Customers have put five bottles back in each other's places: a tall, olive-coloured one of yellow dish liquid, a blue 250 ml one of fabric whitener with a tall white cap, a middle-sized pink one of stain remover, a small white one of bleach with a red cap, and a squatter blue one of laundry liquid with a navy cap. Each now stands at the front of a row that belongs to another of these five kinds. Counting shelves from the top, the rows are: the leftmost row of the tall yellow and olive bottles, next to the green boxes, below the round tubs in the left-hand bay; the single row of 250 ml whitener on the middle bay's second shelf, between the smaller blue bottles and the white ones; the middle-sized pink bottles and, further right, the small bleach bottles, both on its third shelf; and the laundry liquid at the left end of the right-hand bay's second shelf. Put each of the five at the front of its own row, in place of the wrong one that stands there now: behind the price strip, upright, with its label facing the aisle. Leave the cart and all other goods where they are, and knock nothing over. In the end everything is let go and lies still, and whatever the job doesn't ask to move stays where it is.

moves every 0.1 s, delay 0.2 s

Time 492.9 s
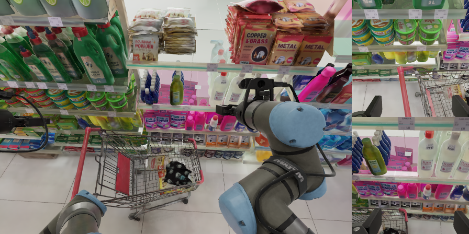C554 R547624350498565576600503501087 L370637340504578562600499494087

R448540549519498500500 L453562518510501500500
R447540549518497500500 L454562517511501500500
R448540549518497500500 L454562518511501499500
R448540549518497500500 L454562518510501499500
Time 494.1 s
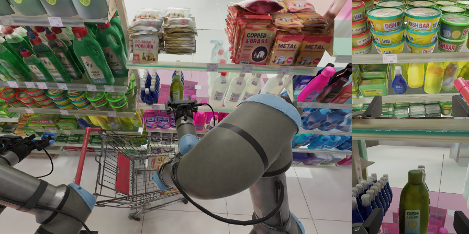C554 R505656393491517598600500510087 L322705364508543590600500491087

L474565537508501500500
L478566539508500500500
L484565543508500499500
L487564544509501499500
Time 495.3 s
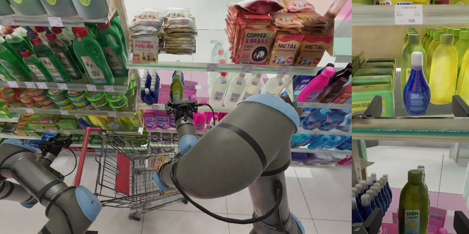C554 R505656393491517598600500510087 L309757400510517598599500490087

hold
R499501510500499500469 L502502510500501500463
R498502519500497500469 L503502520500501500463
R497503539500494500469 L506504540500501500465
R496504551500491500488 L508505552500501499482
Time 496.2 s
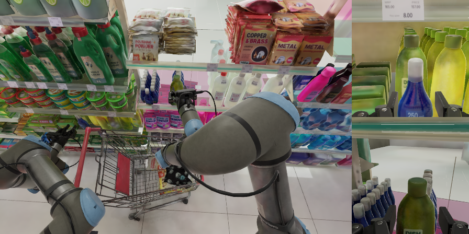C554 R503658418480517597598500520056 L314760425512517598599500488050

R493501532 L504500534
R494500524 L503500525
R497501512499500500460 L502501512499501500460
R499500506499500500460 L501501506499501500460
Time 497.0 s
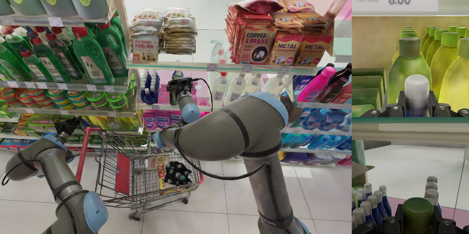C554 R500658430480517596598500520036 L315760438512517598599500488030

R500491500500500501464 L500493500500500500470
R500484500 L500485500
R500478500 L499478501
R500478500 L499479501
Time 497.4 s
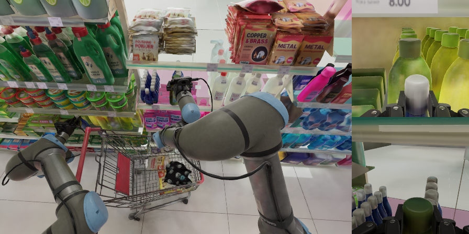C554 R500656430480518596598500520035 L316758438513518598599499487030

R500485500 L499486501
R500492500 L499493500
R500497500 L499498500
R500497500
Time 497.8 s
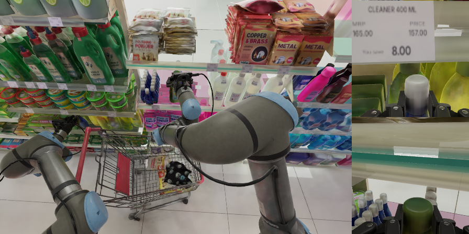C554 R500651430480518596598500520035 L316753438513517598599499487030

R500498500 L499498501
L499498501
L499498500
hold
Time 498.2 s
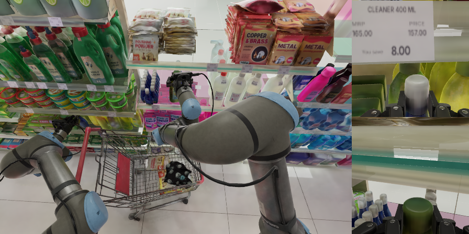C554 R500651430480518596598501520035 L316753438513517598599500487030

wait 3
R500499492 L500500492
R500499484 L500500484
R500500467 L500500467
R500501456 L500500457
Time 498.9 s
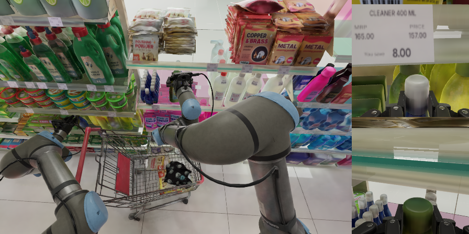C554 R500650428480517596598501520035 L316753436513517598599500487030

R501501442 L499498441
R503501437 L499497434
R515500446500502499490 L499487442
R525500459500504499490 L500478455
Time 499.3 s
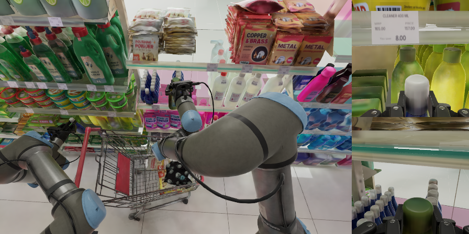C554 R500651409480517596598501520035 L315753416513517598599500487030

R547499478500509500490 L500458476
R560499488500513500490 L500445485
R567498503500516500490 L500429497
R561499509500516500490 L500424499
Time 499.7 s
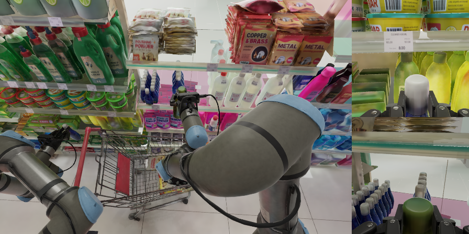C554 R513650398489517598599500511035 L314740405513517598599500487030

R543501525500510500490 L500420502499499500490
R529502536500504500490 L501420502
R512505551 L505421502
R506506557 L508421501
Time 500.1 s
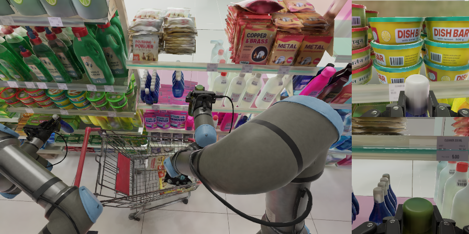C554 R531649404503517599600501497035 L314711405512518598599500488030

R501506554 L520425501
R501505545 L529427501
R501504531 L545437502
R501503524 L554443502500499500490
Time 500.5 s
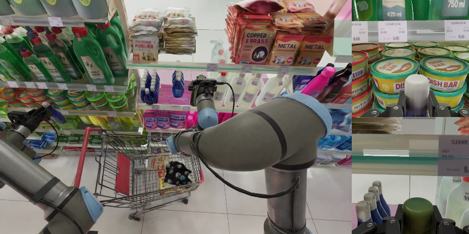C554 R533650423503517599600501497035 L320684405512518598599500488030

R501508512 L567458501
R500513505 L572466501
R500518500 L577480501
R500518500 L578487501
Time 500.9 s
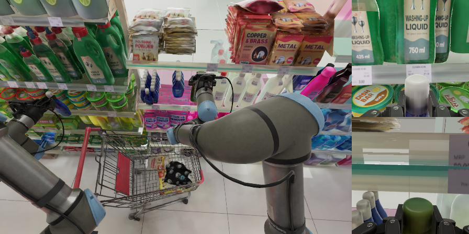C554 R534651429503517599600501497035 L342666404511518598599500489030

R500518500 L580496500
R500517500 L581498500
R500511500 L581500500500499500490
R500507500 L581500500
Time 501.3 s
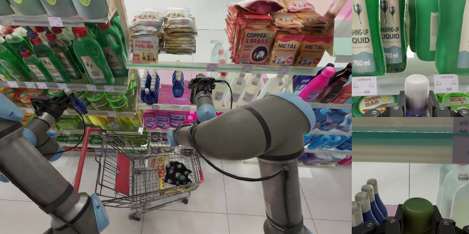C554 R534656429503517599600501497035 L370663403511518598599500489030

R500503500 L580500500
R500503500 L580501500
R500503500 L581500500
R500503500 L581501500
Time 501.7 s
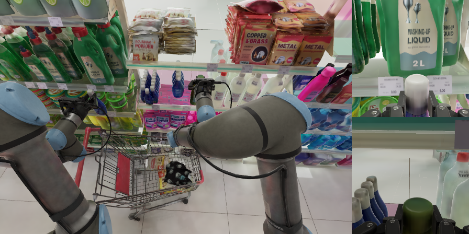C554 R534657429503517599600501497035 L399663402510518598599500490030

L580500500
L580501500
L576501500
L572503500500499500490
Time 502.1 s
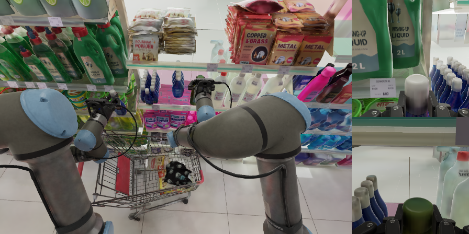C554 R534658429503517598600500497035 L428662401510518598599501490030

L553502500
L540503500
L517502500
L508502500
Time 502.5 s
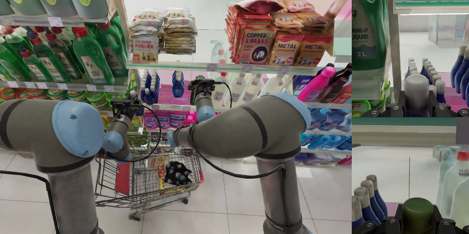C554 R534658429503517598600500497035 L449662400509517598600501491030

L500502500
L500502500
L500502500
L500502500
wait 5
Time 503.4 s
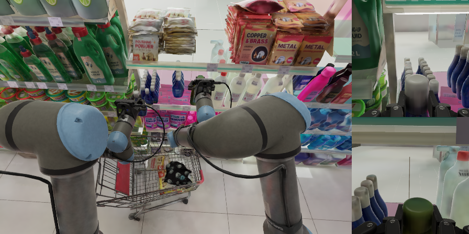C554 R534658429503517598600500497035 L451663400509518598600501491030

R500500499500500500521
R500500499500500500521
R500499499500500500521
R500499500500500500514
R500499492
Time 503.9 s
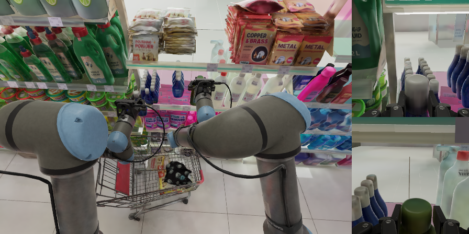C554 R534658429503517598600500497055 L451663400509518598600501491030

R500499484
R500499468
R501499458
R502499444 L510500500
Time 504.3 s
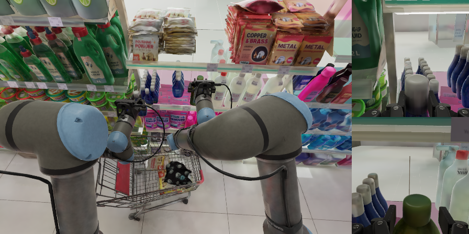C554 R533658421503517598600500497056 L451663400509518598600501491030

R503498437 L519500500
R512497445 L540499500
R522496457 L552498500
R543494476500500500512 L568497500
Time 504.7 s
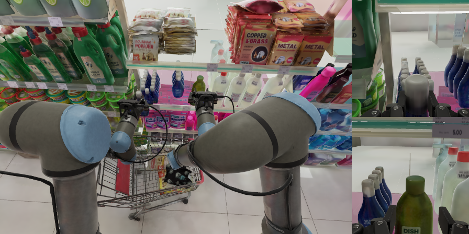C554 R534658402503517598600500497056 L457663400509518598600501491030

R556493485500499500512 L571498501
R571491494500499500511 L574498501
R575491496 L572498502
R578490498 L559498510
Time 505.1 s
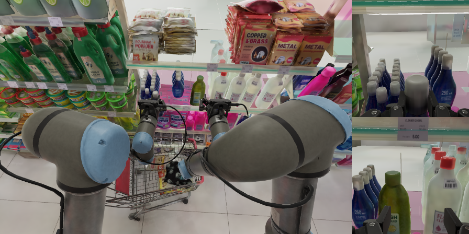C554 R552656395502517598600500498068 L483662399509518598600501491030

R578491498 L547499518
R578490498500499500500 L527501535
R578490497 L517502546
R579490497 L506502555
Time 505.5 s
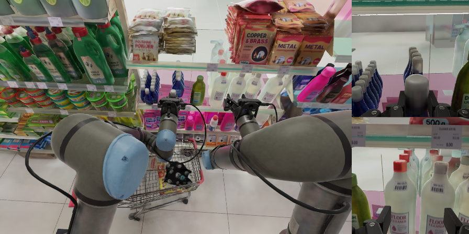C554 R580653393501518598600500498068 L501662404509518598600501491030

R579490497 L503502555
R579491498500499500500 L500501548
R578492498 L500500542
R578493498 L499500529
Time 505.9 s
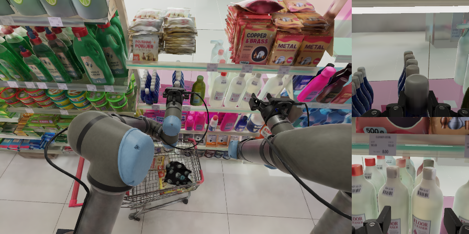C554 R608649391501517598600500499068 L504663423509518598600501491030

R578492497500499500500 L499500523
R579492497 L499505511
R578492497 L500509505
R578493498 L500514500
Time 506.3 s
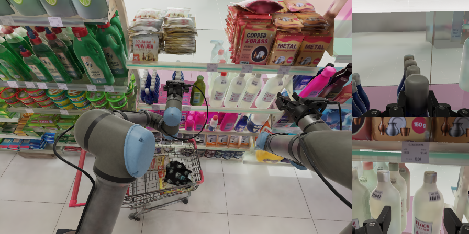C554 R637645389499517599600500501068 L504663432509518598600501491030

R578493498500499500500 L500514500
R578493498 L500513501
R578493497 L500512500
R573493497 L500507501
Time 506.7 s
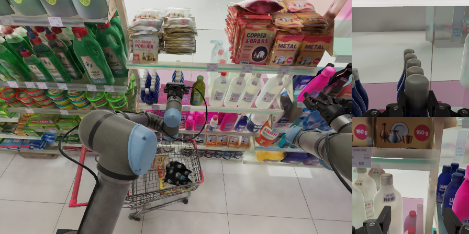C554 R668642387498517599600500502068 L504669432509518598600501491030

R568494498500499500500 L500502500
R551496498
R538498499
R517500499
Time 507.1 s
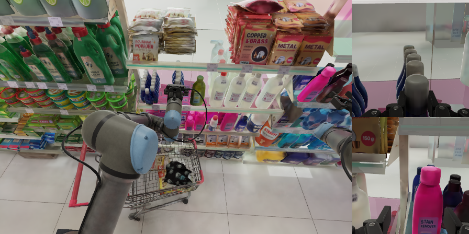C554 R690639385497517599600500503068 L504671432509518598600501491030

R508500500
hold
hold
hold
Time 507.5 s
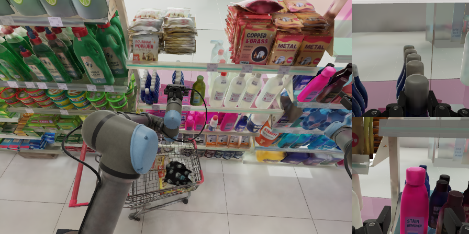C554 R694639385497517599600500503068 L504671432509518598600501491030

R500502510 L500500500500500499521
R499503519500498500500 L500500499500500499521
R498506540499497500500 L500500499500500499521
R498507552499496500500 L500499499500500500513
R496507562 L500498492
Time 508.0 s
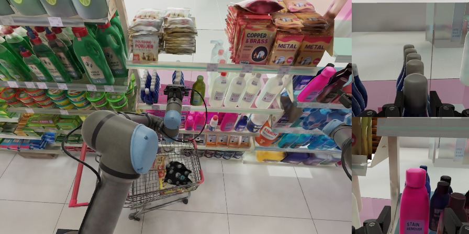C554 R694640391495517598600500505068 L504671432509518598600500491050

R496505560 L499499484
R495504553 L499499468
R495502547 L499499458
R496502534 L500498442
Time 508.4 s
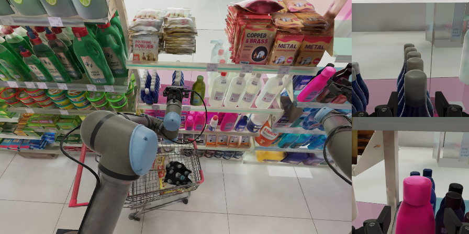C554 R693641413493518598600500507068 L503671427509518598600500491051

R497502526 L501498435
R499502513500499500460 L510494439500500500505
R499502507500499500460 L518490449501500500505
R500501501500499500460 L536481465502500500505
